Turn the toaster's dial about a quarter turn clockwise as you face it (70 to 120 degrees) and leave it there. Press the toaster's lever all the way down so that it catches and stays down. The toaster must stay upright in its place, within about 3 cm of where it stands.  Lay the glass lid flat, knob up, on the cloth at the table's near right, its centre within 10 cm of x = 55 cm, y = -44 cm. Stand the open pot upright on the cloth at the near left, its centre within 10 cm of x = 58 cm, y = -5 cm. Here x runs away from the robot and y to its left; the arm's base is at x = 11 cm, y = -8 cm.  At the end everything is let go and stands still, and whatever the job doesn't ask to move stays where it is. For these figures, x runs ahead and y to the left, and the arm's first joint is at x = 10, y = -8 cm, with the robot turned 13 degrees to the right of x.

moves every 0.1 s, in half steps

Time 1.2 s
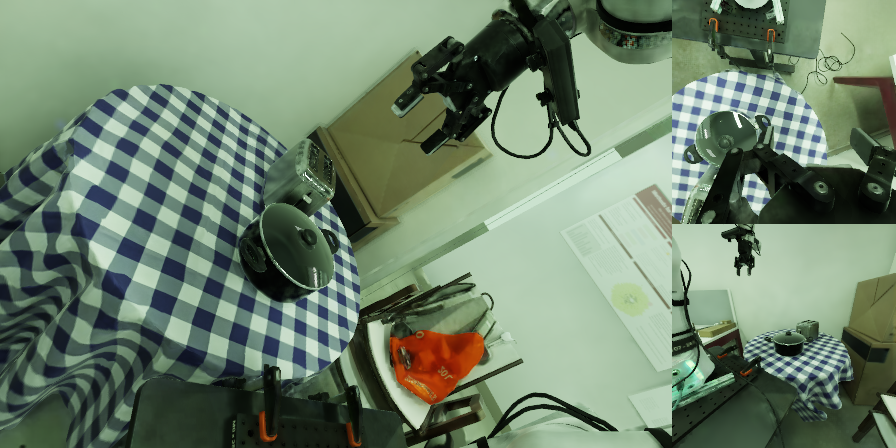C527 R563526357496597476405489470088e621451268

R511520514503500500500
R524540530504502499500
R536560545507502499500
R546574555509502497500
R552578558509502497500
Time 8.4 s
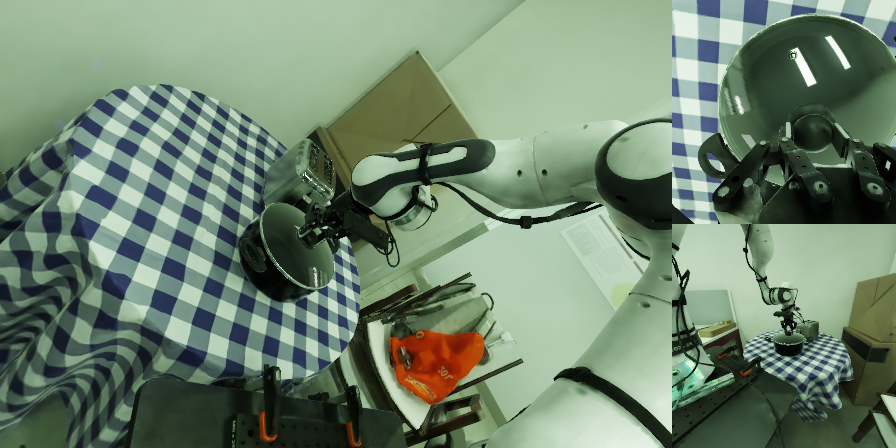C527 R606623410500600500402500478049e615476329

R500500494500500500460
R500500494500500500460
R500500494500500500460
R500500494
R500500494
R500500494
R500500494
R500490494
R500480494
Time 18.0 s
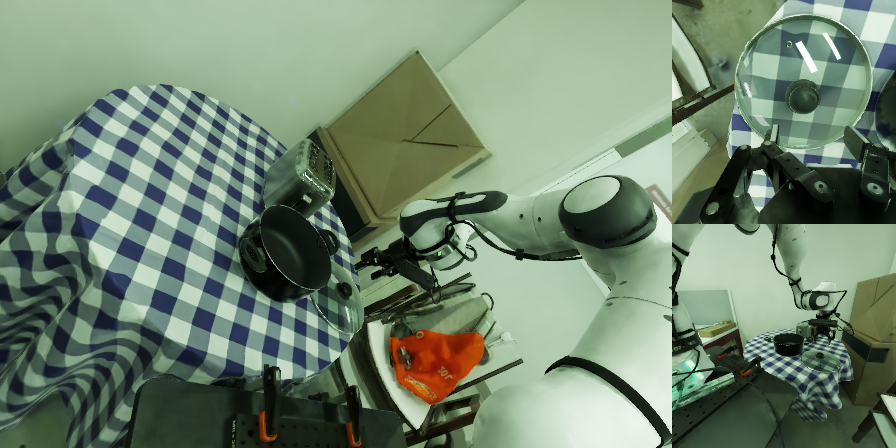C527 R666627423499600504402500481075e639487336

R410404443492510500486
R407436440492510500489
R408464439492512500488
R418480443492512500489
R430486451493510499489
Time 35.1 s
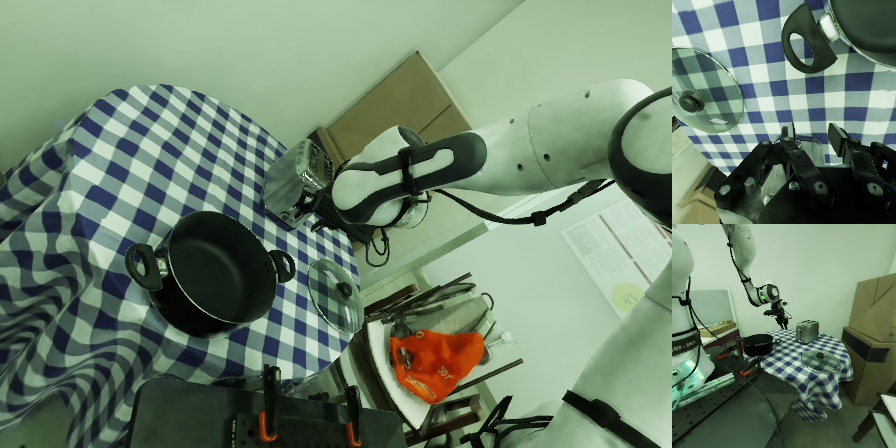C527 R596615412515597521401514508045e597472319

R504538592507494482500
R505542596507494482500
R505546608510494479500
R505544588507494482500
R505558585509494480500
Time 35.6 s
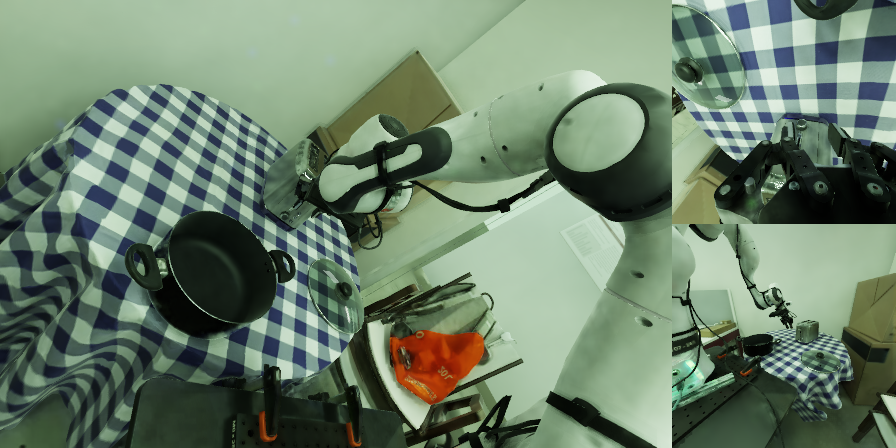C527 R597617426523594527403521507045e590481324

R504568581509494477500
R504572578510494476500
R502572574510492479500
R500564557507492482500
R500560548506492486500
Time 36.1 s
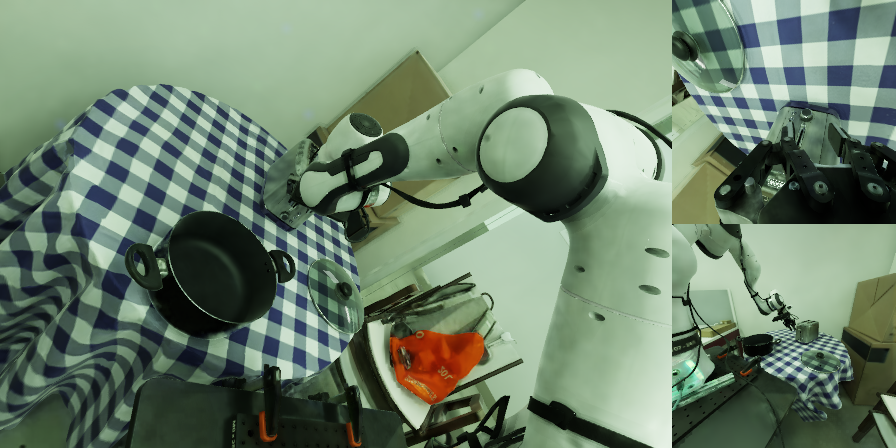C527 R598623435532589533405531507045e582492328

R500556540507494487500
R500554534506494489500
R501554530506494489500
R498554527504492490500
R500552525506492492500
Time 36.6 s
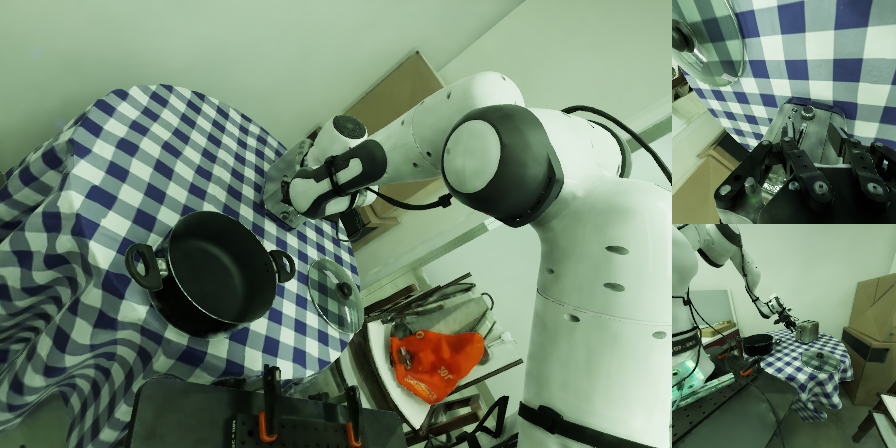C527 R598627439536586535407536507045e578498329

R500552525504492493500
R498552524504492493500
R498546521503494494500
R497542517503494494500
R499536513501494496500
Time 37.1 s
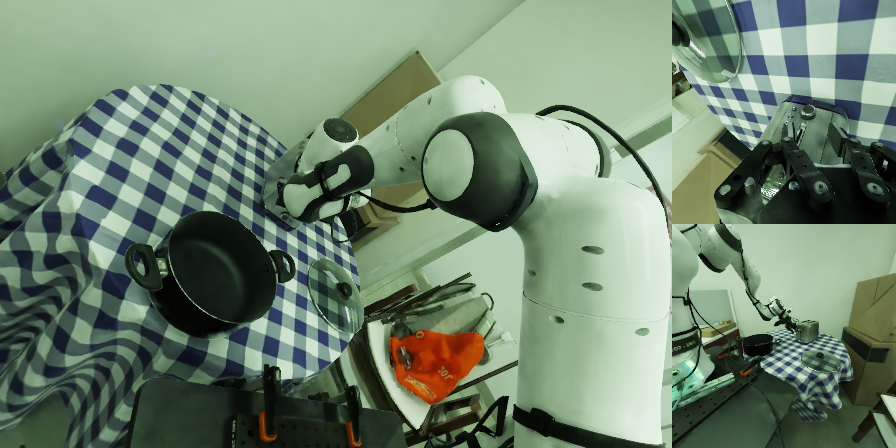C527 R598630441538585537408538508045e576502330

R499534510500494497500
R499534510500494497500
R499534510500494497500
R500532508
R500524506
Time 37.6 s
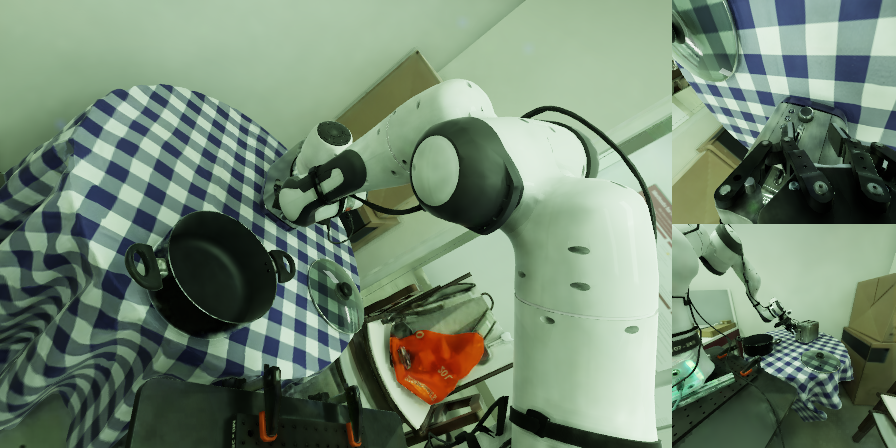C527 R598633441539584538408540506045e575505331

R500514506
R501502504
R501496504
R501492501
R500494497
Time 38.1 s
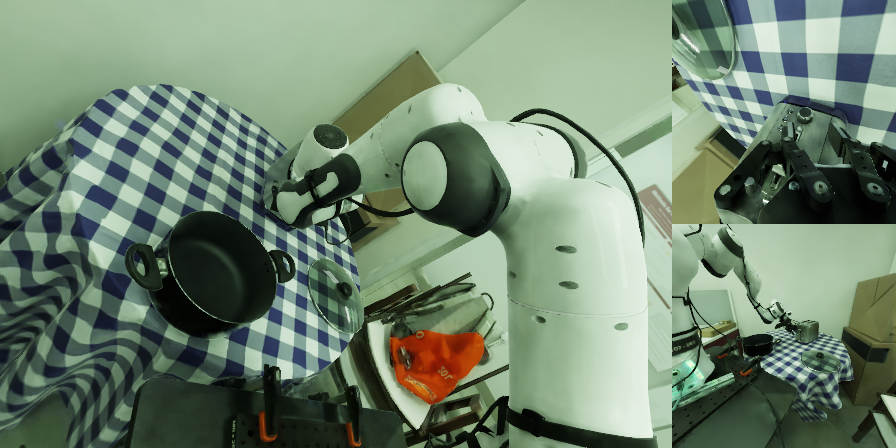C527 R598634443539583539409540505045e575507331

R499496496
R499498493
R496498493
R496498493
R497498491
R497498491
R499498493
R500498492
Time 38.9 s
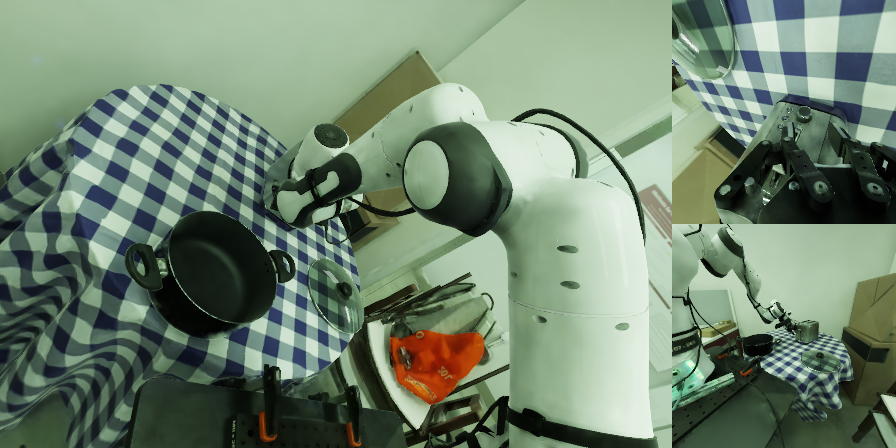C527 R598634443538584539408540505045e575507331

R501500493
R503500494
hold
hold
hold
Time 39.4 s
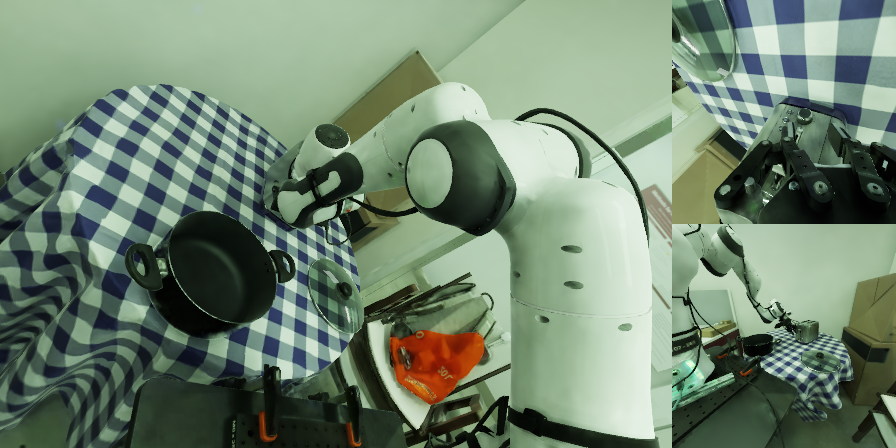C527 R598634442538584539408539506045e575507331

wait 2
R506512503499498490500
R510524504497498480500
R516542507497496469500
R517552517497494460500
R513546524502494465500
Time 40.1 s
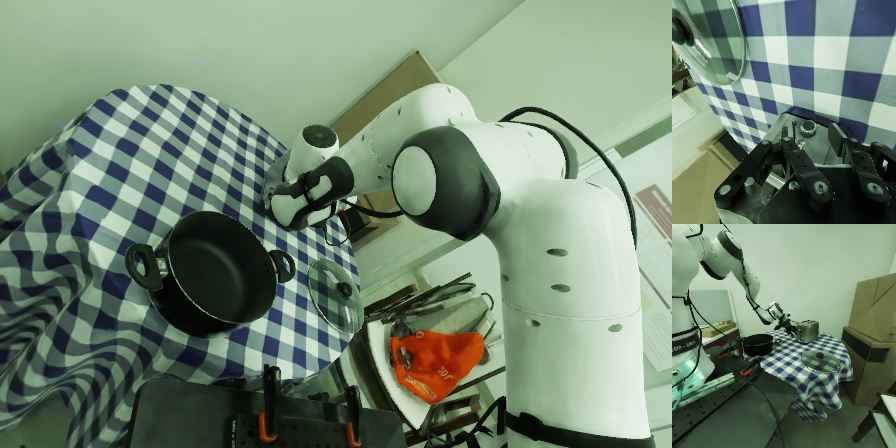C527 R600638439547581535413549502045e572510331

R513544533504496468500
R514538537506498469500
R511526537507498476500
R510522538509500477500
R508518537509500480500
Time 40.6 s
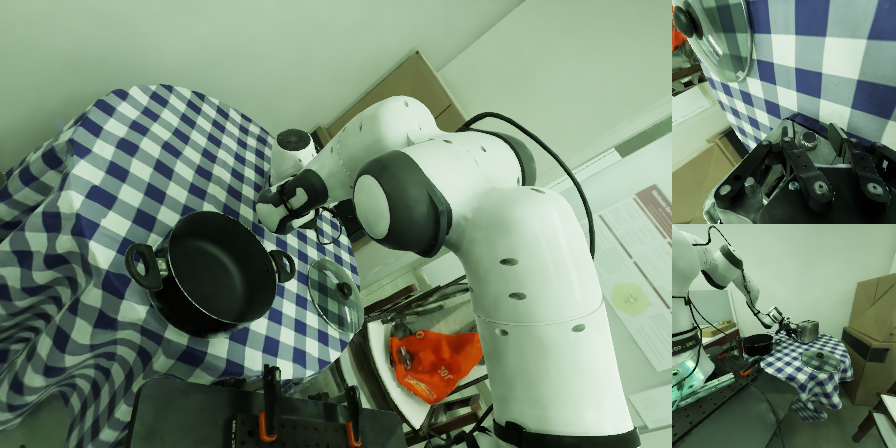C527 R603644441556575534420560499045e569520331

R510518535509500480500
R507518535507500482500
R507520533507500482500
R505520534507500482500
R504518533507498484500
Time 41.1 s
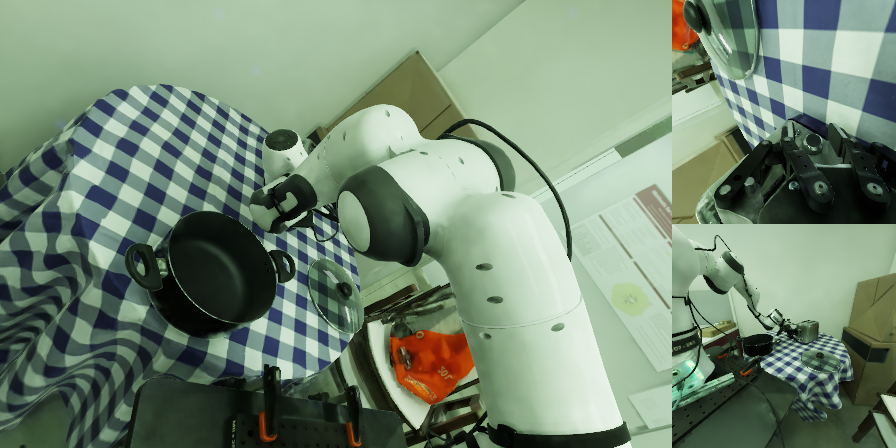C527 R605646443563571533425566499045e569526331

R501516530509498489500
R500512525509498492500
R498510521509500494500
R497508520509500494500
R497508520509500494500
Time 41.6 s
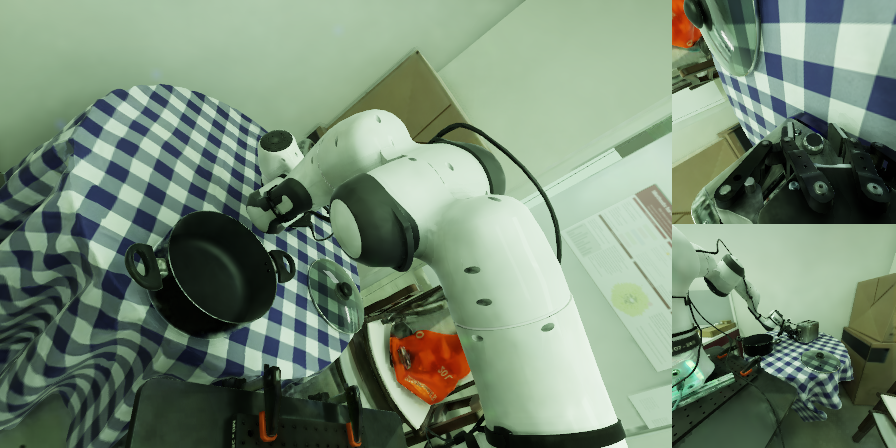C527 R605646445564569534427568500045e569529331

R497508517507500496500
R499508510
R499504504
R499500501
R499496499
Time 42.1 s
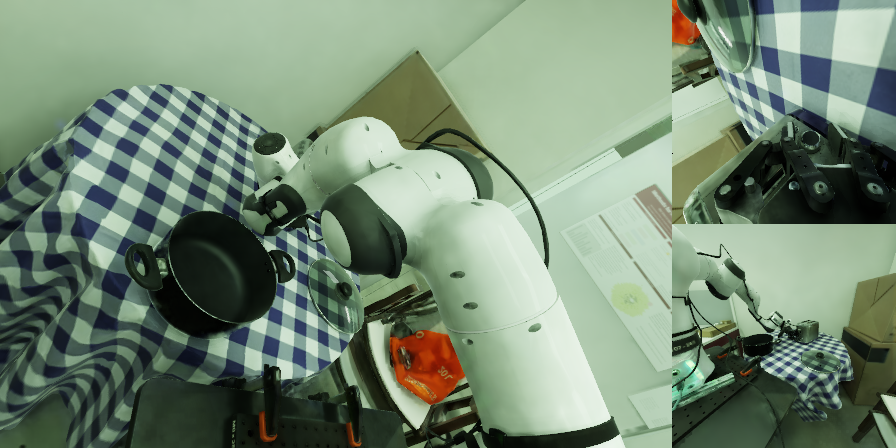C527 R605648447565567536428570502045e569533332

R499494499
R500494497
R500496497
R500496497
R500496497
R500496497
R500496497
R500496497
R500496497
R500496497
R500496497
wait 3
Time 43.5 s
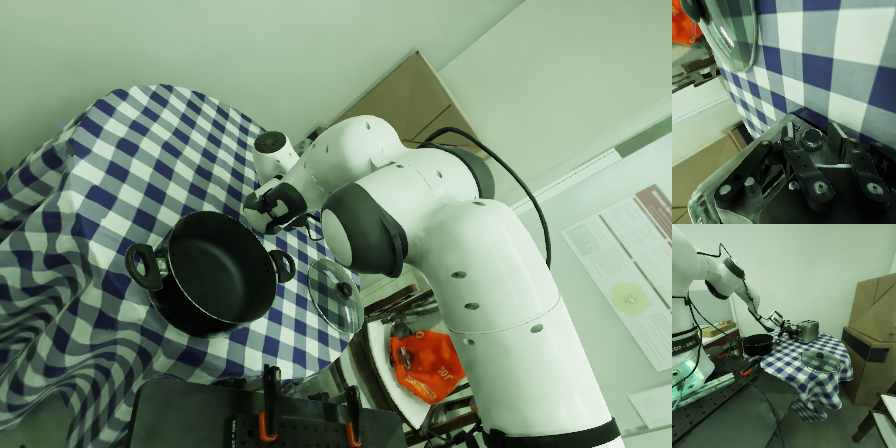C527 R605647447566566536428570502045e568532331

hold
R500504497
R499506499
R499506499
R499506499
R499506499
R497508497
R496508496
R497508497500498500492
R499506499500498500492
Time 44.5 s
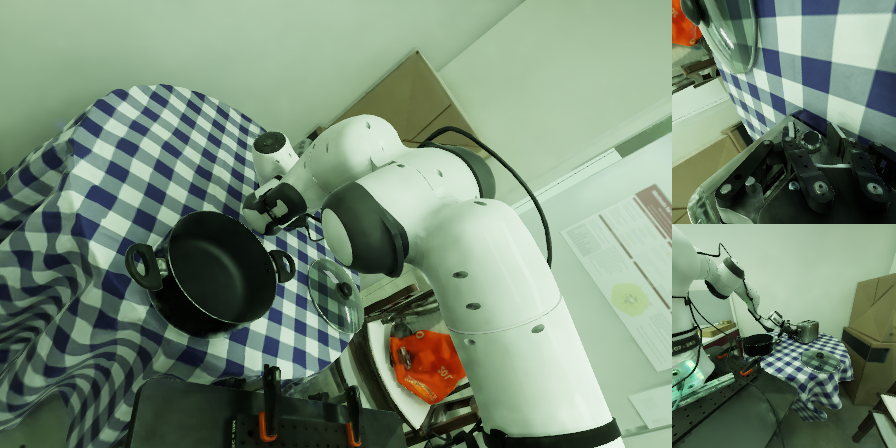C527 R605647446566567536428570502040e568532331

R499504501500498500494
R500504503
R500504503
R500504503
R500502503
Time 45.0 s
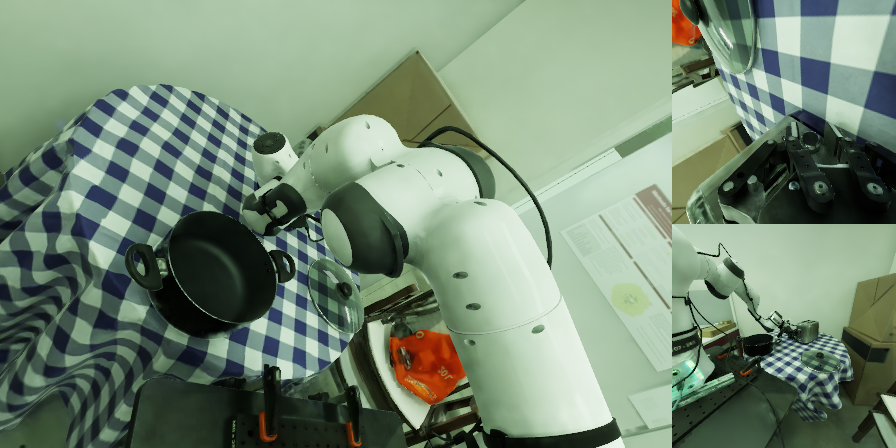C527 R605648446565567536428570501037e568532331

hold
hold
hold
R501502501500500500464
R501502501500500500464
R501502501500500500468
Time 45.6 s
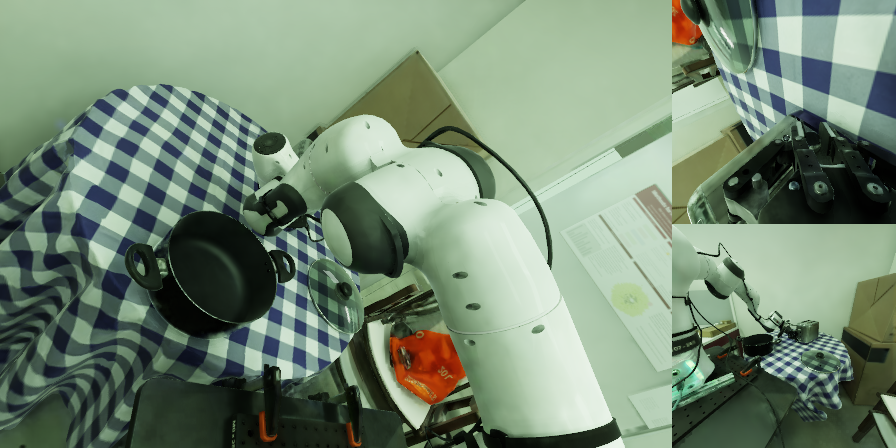C527 R605647446565566536428570501024e568531331

R499504501500500500477
R499504501500500500477
R499504501500500500477
R499504501
R499504501
R499504501
R499504501
R497504503500500511490
R497506503500500523490
R496506504501500535490
R496506504500500545490
R494506506498502552490
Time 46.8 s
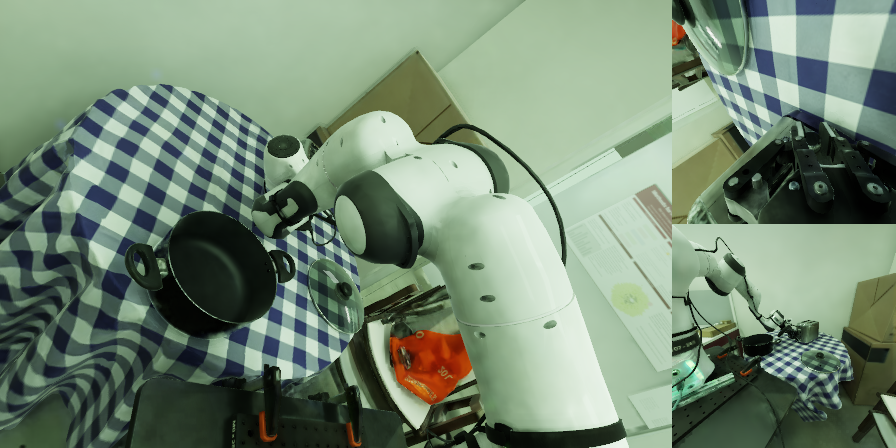C527 R605648446557573537421561501024e571527333

R494506506498502555490
R494506506498502555490
R494506506500502554490
R494504508501500552490
R494504508501500552490
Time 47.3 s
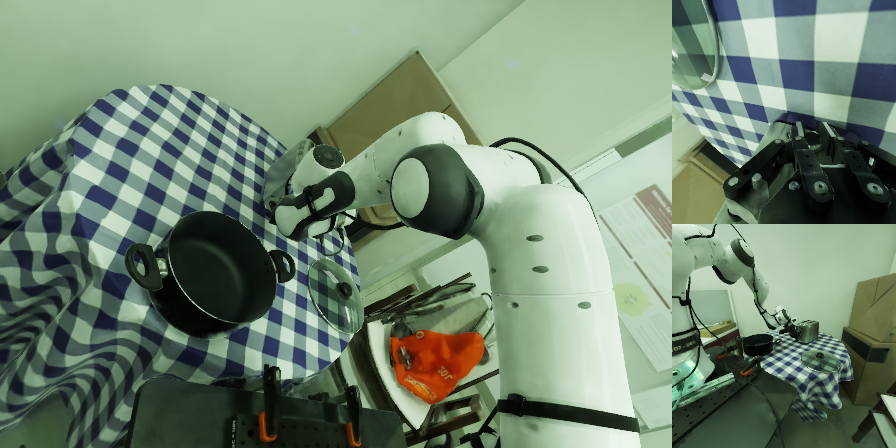C527 R604648446532587537406534502024e585516340

R494504508500500551490
R494504508501500550490
R494504508501500550490
R494504508503500548490
R496504507501500547490
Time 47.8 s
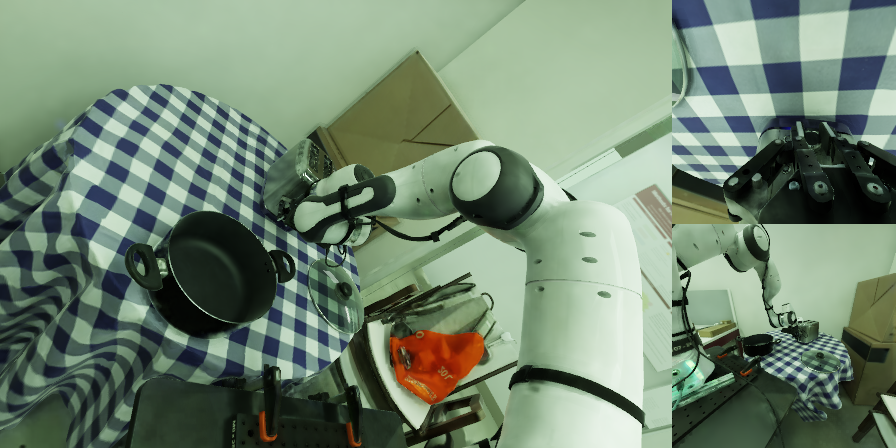C527 R603648446504593537400503502024e609510347

R496504507501500547490
R496504507500500545490
R496504507500500545490
R496504507500500545490
R496504507500500545490
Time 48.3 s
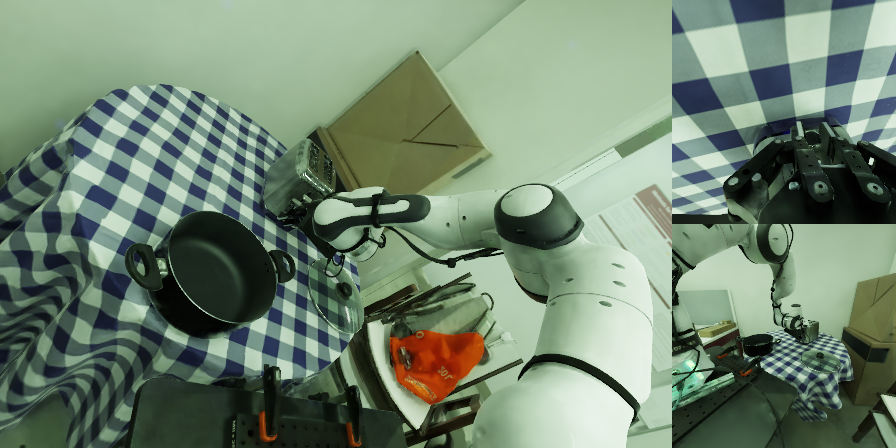C527 R603648446477590536403475502024e637513348

R496504507500500545490
R496502507498500547490
R496502507498500547490
R496504504498500547490
R496504504498500544490
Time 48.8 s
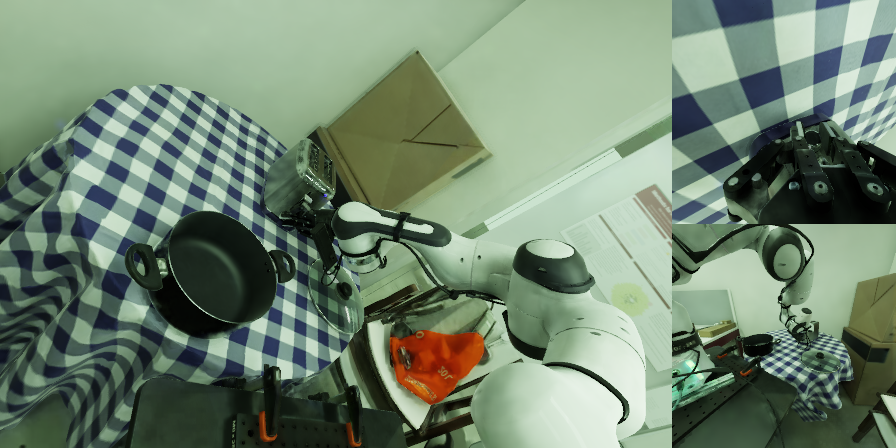C527 R602647446453580536414449501024e661526342

R494506503498500544490
R493506504497500531490
R493506504497500520490
R493506504497500511490
R493504504496500504490
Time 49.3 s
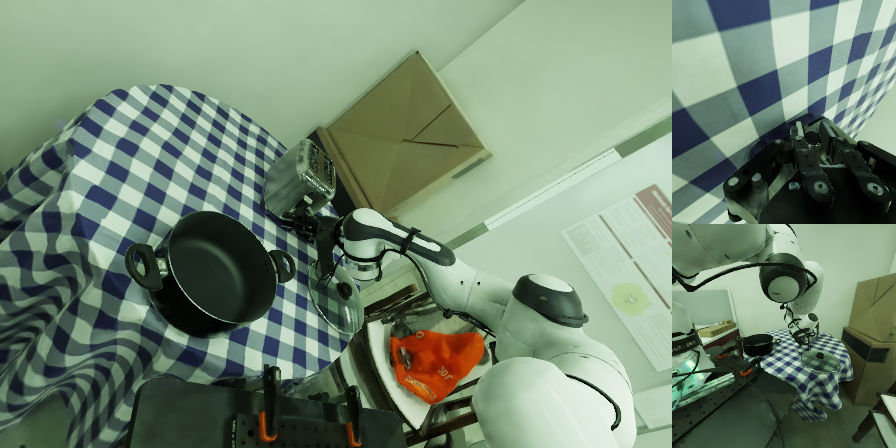C527 R602647446441572536423437501024e671536336

R493504504
R493504504
R493504504
R493504504
R493504504
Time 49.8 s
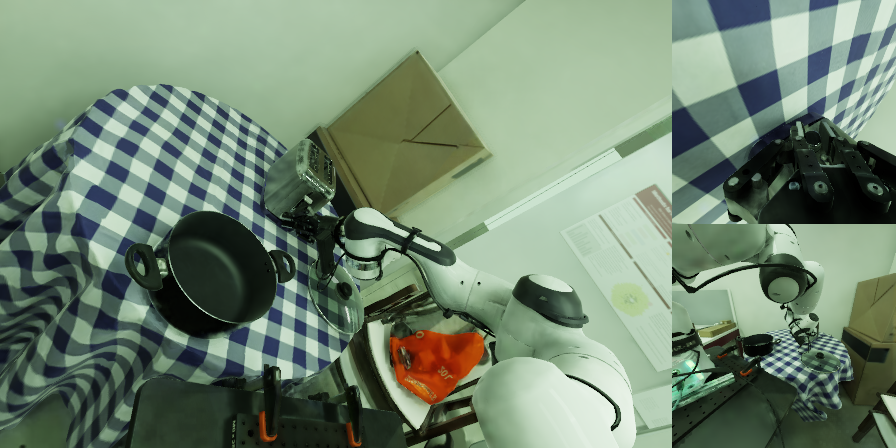C527 R602647446441572535423436501024e671536336

R493504504
R493506504
R496504501499502501524
R500502500499502501524
R507492482499502501524
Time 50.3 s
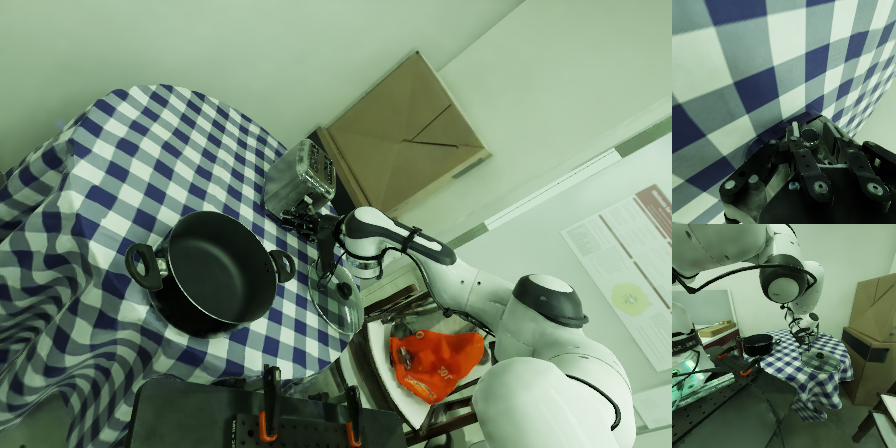C527 R602646447440572536423436500038e671536336

R519488459497502500516
R529476444497502494506
R533462431496502487500
R524438434497502472500
R516420439496502456500
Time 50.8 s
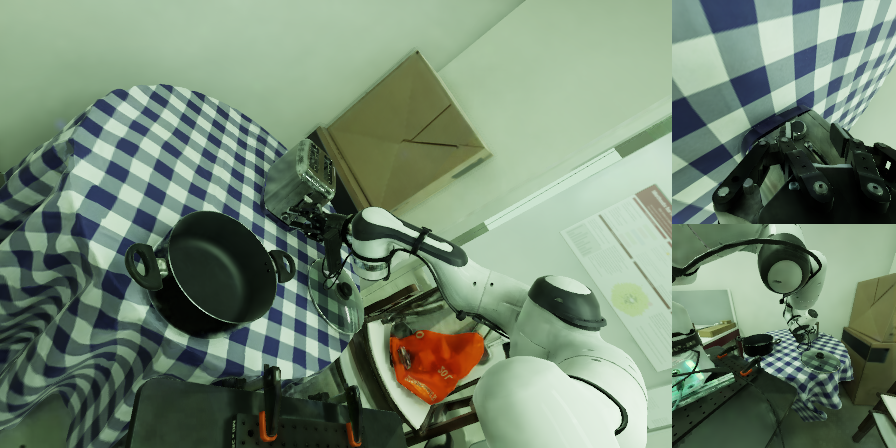C527 R603639444442572538422438499049e671528334

R513408442495504443500
R514398449495504435500
R524396465493506433500
R535396479493510433500
R545414500493512439460
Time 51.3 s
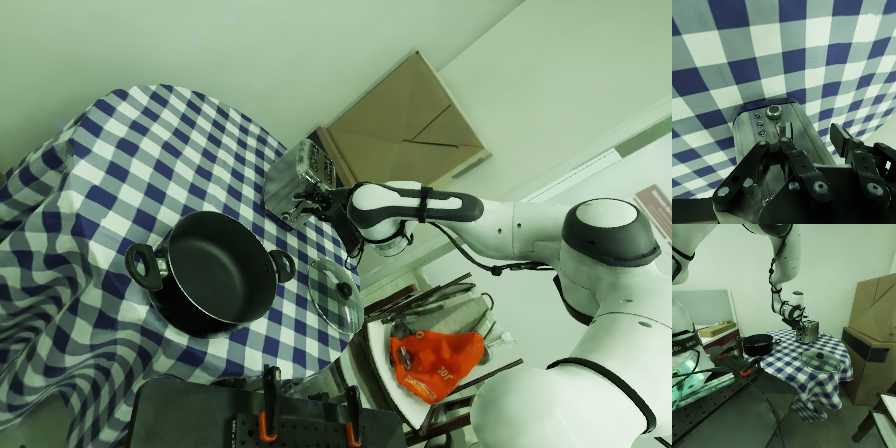C527 R598624441469588536406467497047e647497339

R547436507492512446460
R545458512492510458460
R545478509492510472466
R547494510493510479476
R547504510492510483486
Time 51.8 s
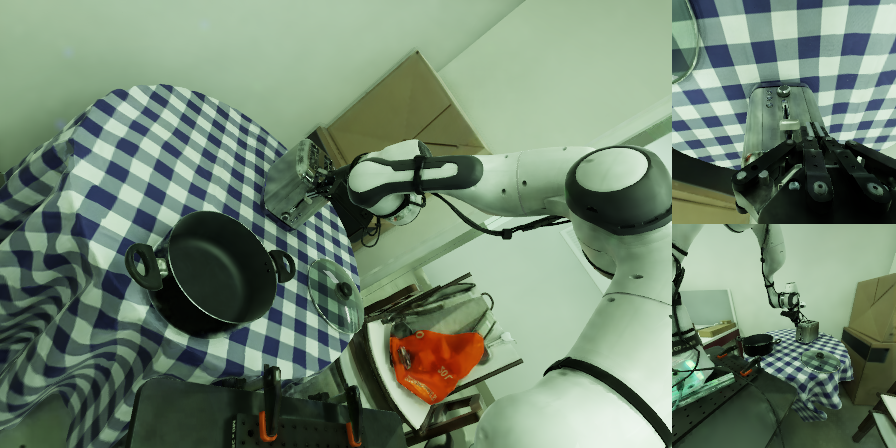C527 R599616445489593534401489499002e626486337

R544506510492508483500
R535506513493508484500
R531506514493506484500
R530508516493506484500
R530510513496506487500
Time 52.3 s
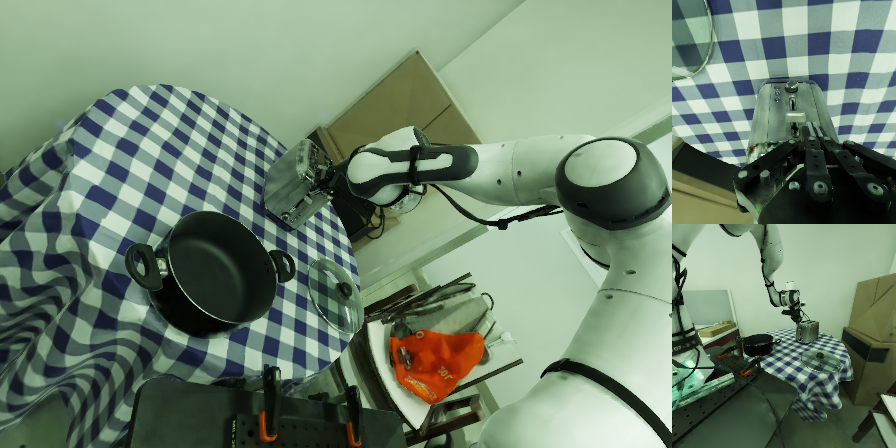C527 R600615447496595531400496500000e621486338

R531512509496506490500
R531514503496506493500
R533516499497506494500
R534514497497506494500
R533514496499506496500
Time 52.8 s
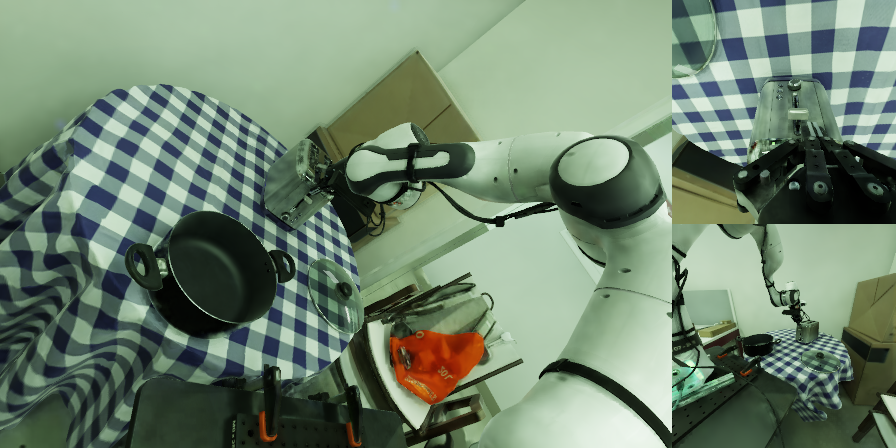C527 R601616448499595530400499501000e620487338

R525512497499504496500
R516506499
R506502500
hold
hold
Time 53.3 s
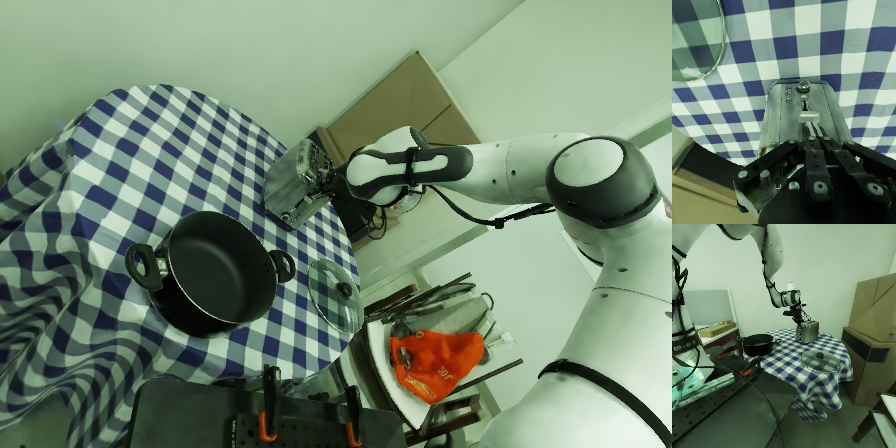C527 R604617448501595530400500502000e620488339

hold
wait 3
R500522503
R500546508500496500500
R500570508
R499584510
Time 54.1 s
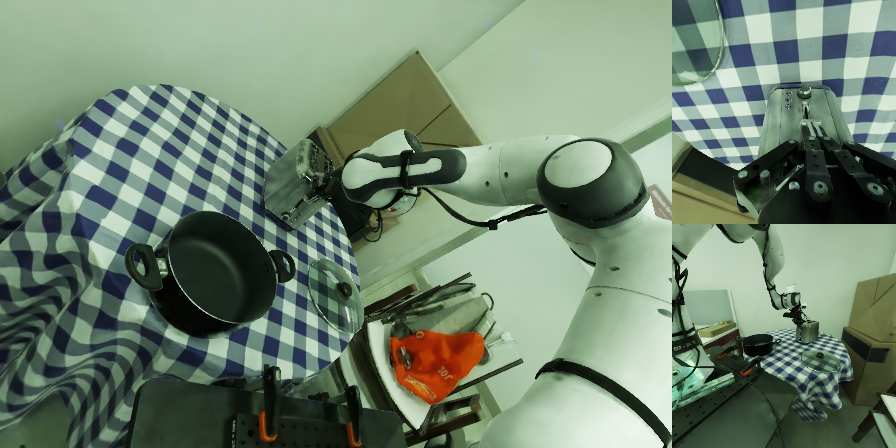C527 R604622448501596528400501502000e619491340

R497566511
R497564511
R497560511
R497556511
R497546511
